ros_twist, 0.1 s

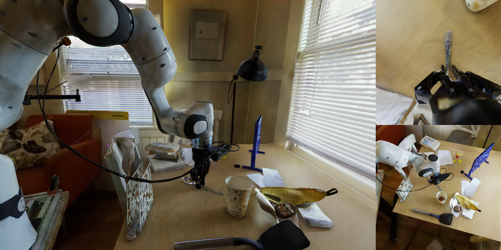R 599 107 15, 1 0 -100, -83 -55 -1, 29. Camera 271 -513 428, 39 90 -22, 92 -39 2

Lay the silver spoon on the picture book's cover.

twist: {linear: {x: 0.000, y: 0.000, z: 0.000}, angular: {x: 0.00, y: 0.00, z: 0.00}}
gripper: {position: 0.030}
